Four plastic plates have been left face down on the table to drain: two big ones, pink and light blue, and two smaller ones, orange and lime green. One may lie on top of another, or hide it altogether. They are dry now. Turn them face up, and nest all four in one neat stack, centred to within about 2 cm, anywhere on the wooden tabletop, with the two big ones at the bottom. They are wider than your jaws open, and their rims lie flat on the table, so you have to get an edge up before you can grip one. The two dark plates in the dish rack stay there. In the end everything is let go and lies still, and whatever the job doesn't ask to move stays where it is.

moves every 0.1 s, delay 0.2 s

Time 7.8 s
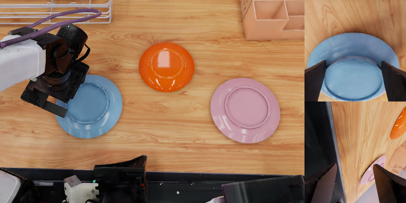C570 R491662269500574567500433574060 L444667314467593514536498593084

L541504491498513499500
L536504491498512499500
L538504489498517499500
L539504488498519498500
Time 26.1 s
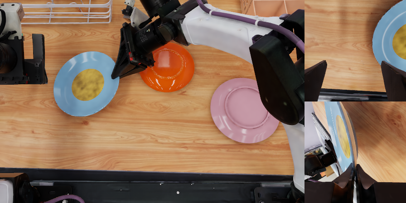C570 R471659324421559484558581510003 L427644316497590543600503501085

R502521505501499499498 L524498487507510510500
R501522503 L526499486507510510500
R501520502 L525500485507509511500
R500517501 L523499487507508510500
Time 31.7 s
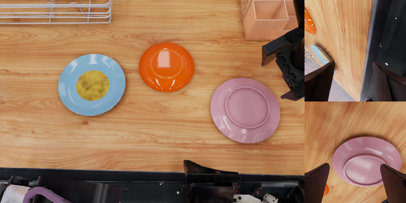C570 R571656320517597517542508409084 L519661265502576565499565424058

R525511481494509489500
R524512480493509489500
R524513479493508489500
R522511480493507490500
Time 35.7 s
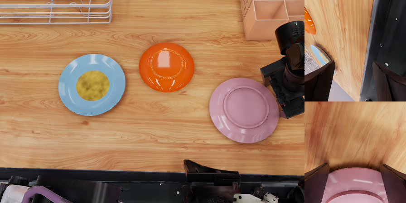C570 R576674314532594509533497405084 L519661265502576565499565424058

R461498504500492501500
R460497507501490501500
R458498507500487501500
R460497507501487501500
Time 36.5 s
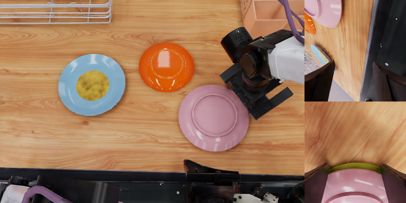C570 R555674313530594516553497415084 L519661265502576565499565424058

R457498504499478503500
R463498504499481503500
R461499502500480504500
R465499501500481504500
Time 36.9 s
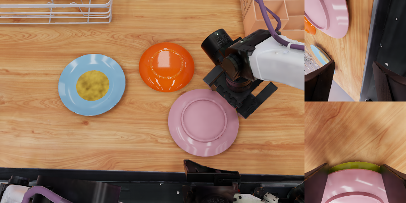C570 R545673313527594520568495427084 L519661265502576565499565424058

R464498501500481504500
R468499502500485504500
R470499502500486504500
R473499502500488504500
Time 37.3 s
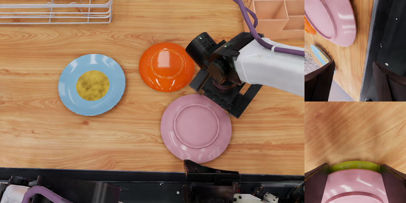C570 R539673313524594522578495437084 L519661265502576565499565424058

R473499501500488504500
R473499501500489504500
R474499501500490504500
R475499501500490504500
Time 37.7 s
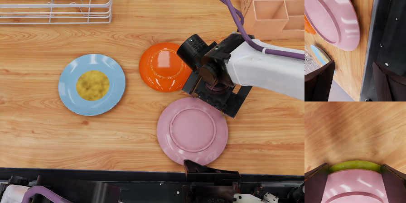C570 R535673312522595524584494446084 L519661265502576565499565424058

R475499501500490504500
R477499500500491504500
R479499501500493504500
R482499502501495504500
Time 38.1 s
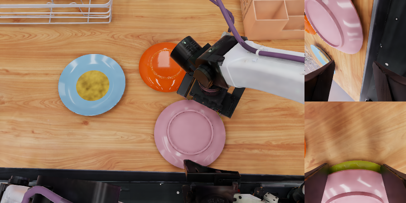C570 R532673311520595525588494452084 L519661265502576565499565424058

R484499503501496504500
R484499503501496504500
R484499503501496504500
R484499503501496504500
R486499503501497504500
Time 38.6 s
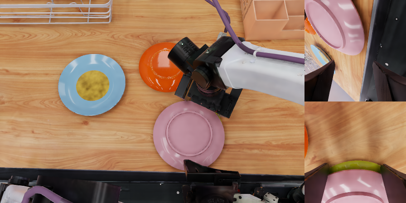C570 R531673311519595525589494454084 L519661265502576565499565424058

R489499504501498504500
R493499503
R496499502
R499500501
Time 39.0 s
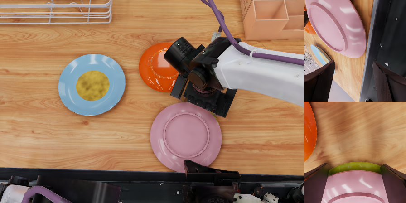C570 R528673311516595526590496457084 L519661265502576565499565424058

hold
hold
hold
hold
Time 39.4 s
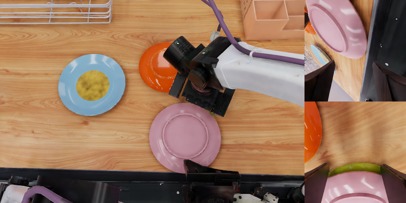C570 R526673311514595526591498458084 L520661265502576565500565424058

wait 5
R501500500499498499500 L501508503503500500500
R500500500498495500500 L502516506506500500500
R499500500498493500500 L502523510508500500500
R498500500498491500500 L501528513511500501500
R497500500498490500500 L499531515510499502500
R497500501498489500500 L498531516508499503500
R497500501498489500500 L497524515506499503500
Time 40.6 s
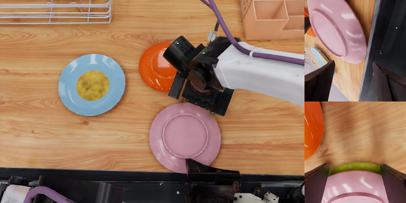C570 R526673311513596526592498461084 L521662266505574567501567426058

R496499502498489501500 L498517514505500503500
R496499502498489501500 L498512509504501503500
R496498502497488501500 L497511506504501504500
R495498498498489500500 L495510504504501504500
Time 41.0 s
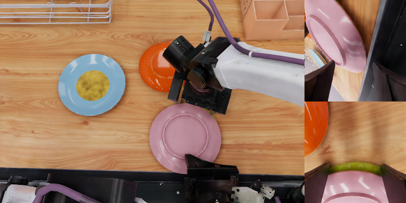C570 R525674311510596525596498471084 L521667270504572570503570428058

R494499494498490500500 L495510504504501504500
R494499491499491500500 L495510504504501504500
R494499488499491500500 L495510504504501504500
R493499486499490500500 L495509504504501504500
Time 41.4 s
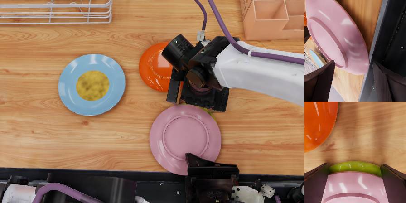C570 R524674311508597525597498478084 L521667270504571570503570428058

R493499484499490500500 L495509503503500504500
R496499486499493500500 L496508502502500504500
R500499488499495500500 L497505501
R502499491498497500500 L499488501505500501500
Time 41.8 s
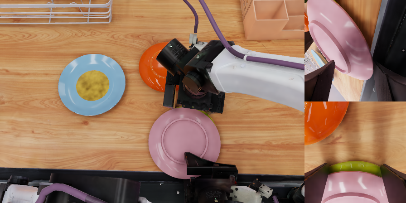C570 R522674309506597526599498486084 L521669271503570572501572430058

R504499491 L499475500509500500500
R504499491 L499465501513500500485
R504499491498498499500 L501455503517500499485
R505498491496498499500 L503449507519500499472
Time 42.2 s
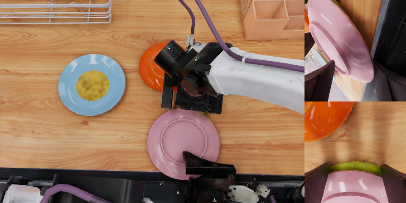C570 R521674309505596526599499487084 L520669271501568574500574432056

R504497492495498499500 L502448512519500499483
R504496495492499499500 L501451516514500499472
R504496497489499499500 L499456516508500499480
R503494502487500499500 L500456520504500499474
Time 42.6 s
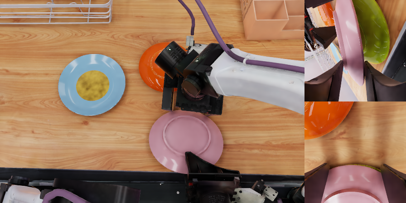C570 R521674307504597525599499489084 L520658273502556583499583444028

R503496503484499499500 L501457521498499497478
R504494514488500498500 L502458524495498496481
R505490525493500498500 L503461522493498495486
R510478533499501498500 L505462513488499495500
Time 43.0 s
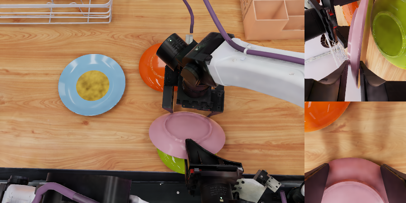C570 R521671306503599515600499490084 L520649279501545589495589455015

R515468539504500498500 L506456507485500495500
R518470535506500498500 L506459501487501494500
R518475528506500498500 L503464499491501494497
R515480523506500497500 L498473497494501496497
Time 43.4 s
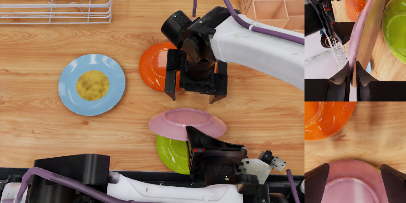C570 R523666314503599510600498490084 L520642286499552586497586448004

R512480521507501498500 L498480497496501497497
R508478523508501499500 L499481498496501496497
R508479524508502499500 L500481498497500495497
R508480524508502499500 L501481499498500495497
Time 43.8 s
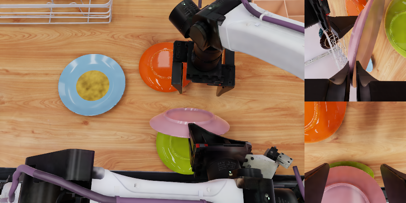C570 R526663316504599510600497492084 L520638285499555584496583445004

R508481523508502499500 L501484499499500495497
R508481522508502499500 L501491500499500497497
R507482521508502499500
R505483520508502500500 L500504500
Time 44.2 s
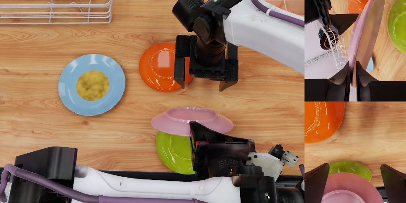C570 R527660318504599511600497492084 L521633285502557582500582443004

R504485519508502500500 L501505500
R503487518508502500500 L501504500
R503488518507502500500 L501504501
R503488518507503500500 L501504501
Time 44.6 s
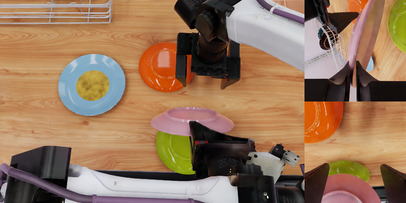C570 R528659319504599512600497492084 L520633285503557582500582443004

R503489516507502500500 L501504501
R502492511505502500500 L501504500
R501496505 L501504500
R499499503 L501503500
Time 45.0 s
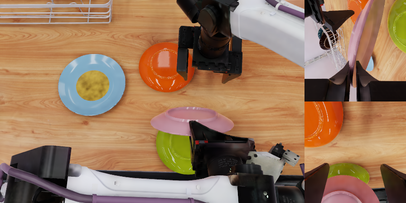C570 R529657322504599517599497490084 L520633285502557582500582443004

R498501502 L501503500
R498502501 L500503500
R499502500 L500503500
R499503500 L500503500
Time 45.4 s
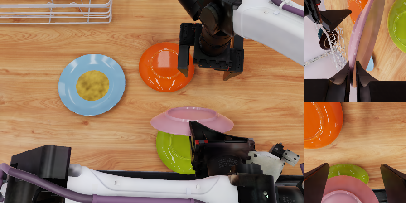C570 R529655323505598519599497490084 L520633285502557582500582443004

R499503500 L500503500
R499503500 L500502500
R499503500
R499502500
R500503499
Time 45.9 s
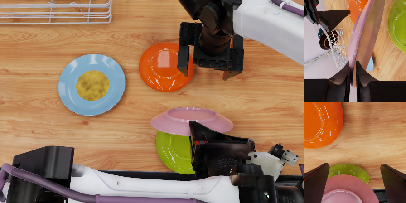C570 R529655324504598519599498490084 L520633285502557582500582443004

R500502499
R500502499 L491493504496496494497
R500502499 L482486509491492489497
R500502498 L474478513487489484497
R500502499 L468469514484487479497
R500502499 L468464512483487476497
R500502499 L469467508483487476497
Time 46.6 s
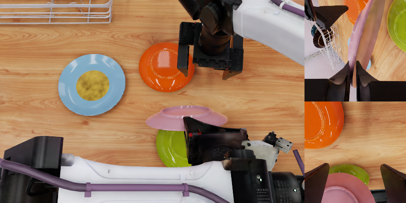C570 R529655324504598519599498490084 L516632289500562578508578438004

R500502499 L469476507482487479497
R500502499 L469483506481487480497
R500502499 L468488505480488481497
R500502499 L469489504480488480497
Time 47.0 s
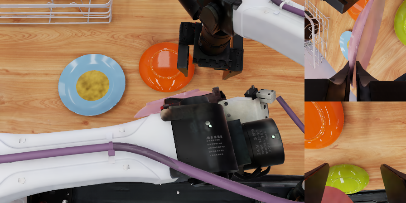C570 R529655324504598519599498490084 L507621294504572570533565431004

L471490503481489478497
L474491502481489477497
L476496502481489476497
L480497503481489475497
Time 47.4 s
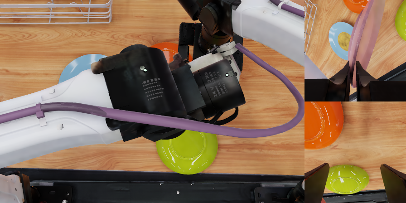C570 R529656324504598519599497490084 L496618299507581558552547429004

L483500503482489474497
L485500504482490474497
L488500503483490473497
L489499504483491472497
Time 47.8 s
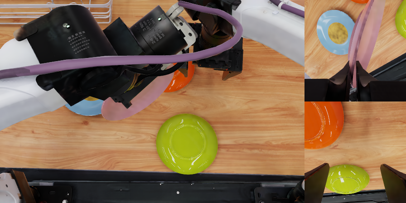C570 R529656324504598519599498490084 L486618303512587548567528432004

L491499504484491472497
L492498505484492471497
R493504487502498499500 L494496505486493472497
R486508475504496499500 L495496505487494472497
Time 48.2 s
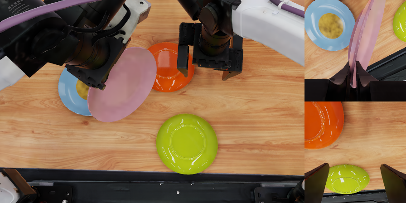C570 R529656324504598519599498490084 L475620307521590537581505442003

R486508474504496499500 L502494501491498476497
R481503469507494500500 L502495501491499476497
R479496474511495502500 L501496502492499475497
R484494481511497502500 L503496501493499477497
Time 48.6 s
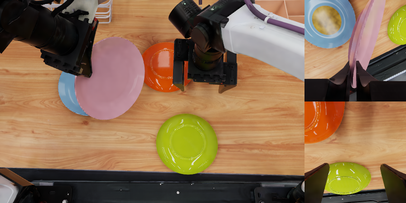C570 R526661316506599516600495494084 L466622311533590528589481458003

R482496477511496502500 L499500504493497477497
R480499477511496502500 L500501505492498476497
R486499480510497501500 L504501504493499478497
R490495488508498501500 L499506508492497477497
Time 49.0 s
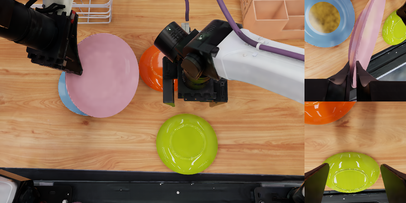C570 R521663307504598521600496499084 L460624313543587524588466468003

R496491501508501502500 L499510507490497475497
R501490507507502502500 L495515509488495472497
R502490506506501501500 L490518512487492471497
R502491504505501501500 L492519512488493471497
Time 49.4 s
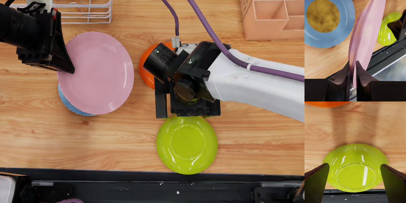C570 R517664302503597525600497503084 L454628316552583520585451481003

R503491504505501500500 L493518512490492470497
R503492503504501500500 L495517512491492470497
R502495502 L496516512492492471497
R502499501 L503507509496495475497
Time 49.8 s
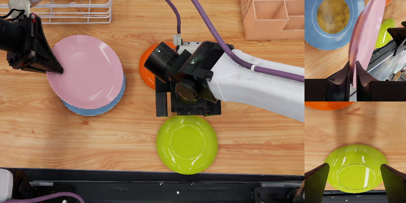C570 R517663303502596527600497502084 L446638320562577516578438499003

R501502499 L507506506499497479497
R501502499 L510503504502498482497
R500502498 L510504503501498483497
R501502499 L510501503501498484497
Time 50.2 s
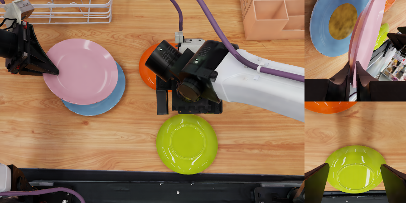C570 R518662304502595530600498501084 L440647323571569514568428511003

R501502499 L511501503502498486497
R501502499 L513498502503498487497
R500502498 L513498501503499487497
R500502498 L513498501502499487497
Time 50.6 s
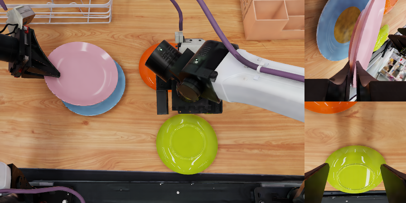C570 R518662304502595530600498501084 L439651323573567514565425513003

R501502499 L513498501502499487497
R501502499 L513498500502499488497
R501502499 L513498500502498488497
R500501498 L513495501502498488497
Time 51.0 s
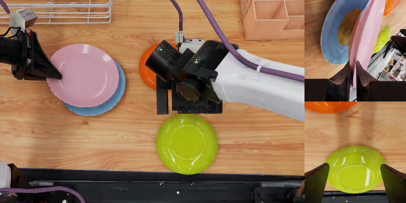C570 R518662304502595530600498501084 L439655323574566515565425512003

L513493501502498488497
L513490501501499488497
L513488500501499488497
L513488499501499487497
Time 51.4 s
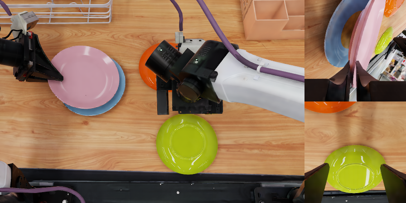C570 R518662304502595530600498501084 L439657323573566515565425511003

L513487499501499488497
L513488499501499488497
L511489499500499490497
L509490500501499491497
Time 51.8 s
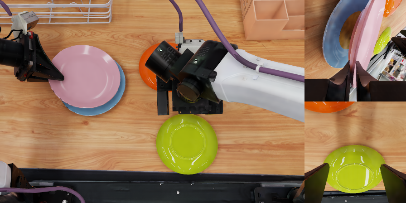C570 R518662303503596529600497501084 L440656324575564516563423511003

L506492501501499493497
L505495500500499495497
L502497500
hold
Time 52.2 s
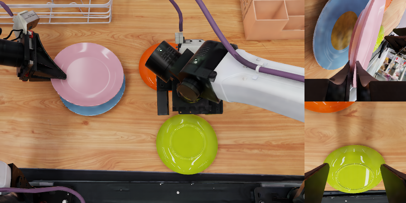C570 R518662303503596529600497501084 L442654324579559517558419511003

hold
hold
hold
R499501485496500501500 L499507499
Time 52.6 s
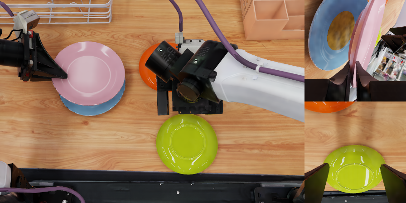C570 R518662303503596529600497501084 L443654324581557517556418511003

R499502470491500501500 L500512497
R500503466490499501500 L500514497
R501503457487499500500 L500517498
R502501453486500501500 L499518501502500502497
R501499459488501501500 L499516502503500502497
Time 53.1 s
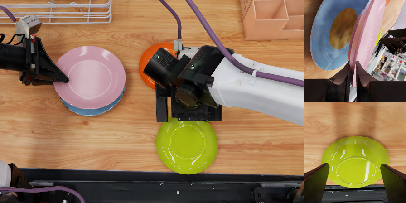C570 R518663298503597523600497501084 L443656322581557516555418513003

R502498455487501502500 L498512503503500502497
R501496453486501502500 L498508504503500502497
R501495459488501502500 L498505505503500502497
R501496455486501502500 L498505504502500502497
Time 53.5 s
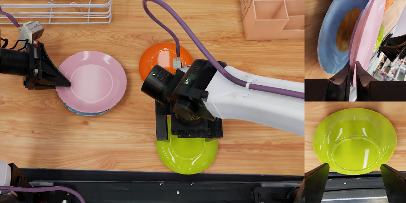C570 R518665286504599511600496502084 L443660321581557516555418513003

R501497453485501502500 L498505503
R503497460488501502500 L499505503
R502501468490501502500 L499507503
R501505477493501502500 L499509502
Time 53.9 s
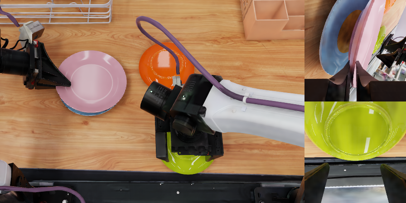C570 R518666274504600498600496502084 L443661321581557516555418513003

R501512485496501502500 L499507502502500502514
R500517490498500503500 L500504502502500502513
R498521494499500503500 L498500503502500502521
R497523497 L497498504502500502510
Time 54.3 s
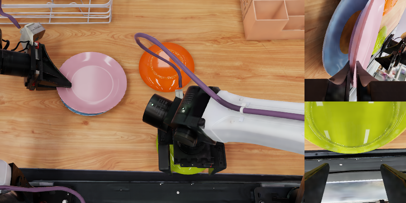C570 R520668268505600492600495501084 L443662321581557516555418513009

R496518501 L490497502502500502508
R497511504 L483497501502501502500
R497503508 L474495500502501503500
R498500509 L468495500503502503500
